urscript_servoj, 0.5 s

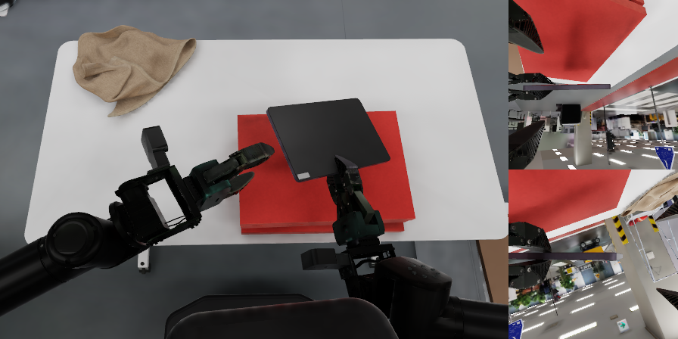R joints -20 -65 78 -143 3 55 -54, 396 -172 202, 98 16 -9, 14 -35 93, 10. L joints -24 57 -50 -135 136 -1 25, 381 -35 255, 45 -81 -37, 14 -34 93, 96. Camera 147 15 884, 33 -3 -95, -3 -100 2
servoj([-0.3572, -1.1315, 1.3685, -2.4957, 0.0596, 0.9585, -0.9429]) # right
rq_move(229) # right
servoj([-0.4123, 0.9993, -0.8810, -2.3488, 2.3665, -0.0152, 0.4380]) # left
rq_move(0) # left

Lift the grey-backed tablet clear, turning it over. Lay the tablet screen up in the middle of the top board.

rq_move(255) # right
servoj([-0.5075, 0.7968, -0.9590, -2.1673, 2.3155, 0.0308, 0.4820]) # left
rq_move(199) # left
